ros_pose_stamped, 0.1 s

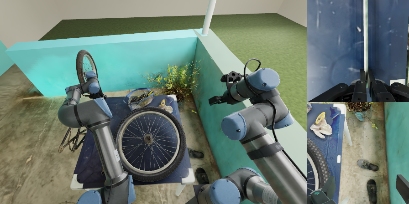R 375 -358 414, 46 1 -89, 3 -100 1, 87. L 791 445 22, -8 0 -100, 3 100 0, 6. Camera -88 15 969, 67 -4 -74, -7 -100 -2
right_pose: {position: {x: 0.3754, y: -0.3584, z: 0.4138}, orientation: {x: -0.971, y: -0.016, z: -0.237, w: 0.000}}
right_gripper: {position: 0.0873}
left_pose: {position: {x: 0.7913, y: 0.4447, z: 0.0220}, orientation: {x: -0.016, y: -0.999, z: -0.001, w: 0.042}}
left_gripper: {position: 0.0055}

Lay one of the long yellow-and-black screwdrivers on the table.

left_pose: {position: {x: 0.7902, y: 0.4453, z: 0.0173}, orientation: {x: -0.016, y: -0.999, z: -0.001, w: 0.043}}
left_gripper: {position: 0.0258}
